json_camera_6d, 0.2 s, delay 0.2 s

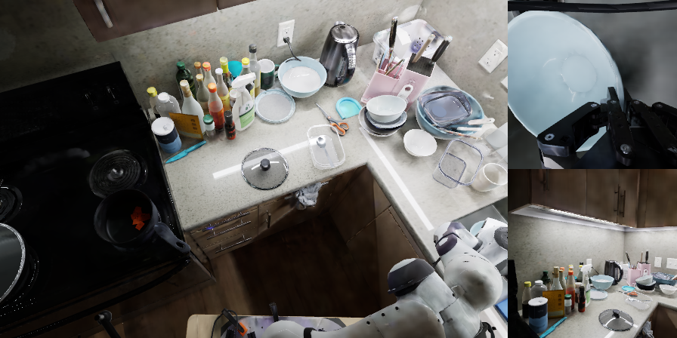R 846 314 1126, 36 35 86, -90 37 23, 6. Camera 1211, 0 -46 -89
{"arm": {"position": [0.846, 0.314, 1.126], "rotation": [0.236, 0.860, -0.453, -0.901, 0.368, 0.230], "gripper": 0.006}}

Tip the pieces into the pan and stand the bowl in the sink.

{"arm": {"position": [0.847, 0.313, 1.126], "rotation": [0.236, 0.863, -0.447, -0.901, 0.367, 0.233], "gripper": 0.000}}
